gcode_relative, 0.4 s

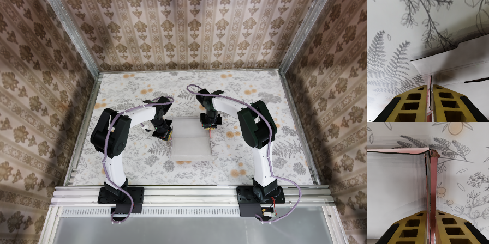R 334 -106 22, -1 0 -100, 0 -100 0, 5. L 280 108 21, -11 -24 -96, 93 -37 -1, 1. Camera -169 0 946, 50 3 -86, 0 -100 -3

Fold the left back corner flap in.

T1 G91 G1 X0.0 Y0.0 Z0.0 A0.0 B0.0 C0.0 S0.5
T2 G91 G1 X4.7 Y-3.2 Z-0.2 A0.0 B-0.3 C-16.0 S0.0
